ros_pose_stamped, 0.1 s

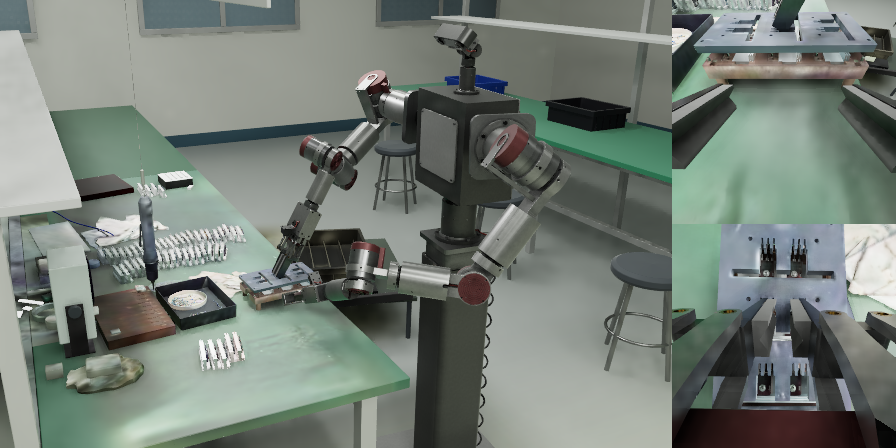R 477 -63 76, 49 5 -87, 15 -99 3, 12. L 455 64 55, 14 -89 -44, -99 -15 0, 80. Camera 930 1679 871, -32 -88 -34, -94 34 0
right_pose: {position: {x: 0.4769, y: -0.0626, z: 0.0758}, orientation: {x: -0.964, y: -0.076, z: -0.253, w: 0.004}}
right_gripper: {position: 0.0118}
left_pose: {position: {x: 0.4548, y: 0.0641, z: 0.0549}, orientation: {x: 0.642, y: -0.555, z: 0.402, w: 0.344}}
left_gripper: {position: 0.0799}

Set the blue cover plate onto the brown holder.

right_pose: {position: {x: 0.4764, y: -0.0607, z: 0.0722}, orientation: {x: -0.965, y: -0.075, z: -0.251, w: 0.005}}
right_gripper: {position: 0.0000}
left_pose: {position: {x: 0.4548, y: 0.0641, z: 0.0550}, orientation: {x: 0.643, y: -0.555, z: 0.402, w: 0.343}}
left_gripper: {position: 0.0816}
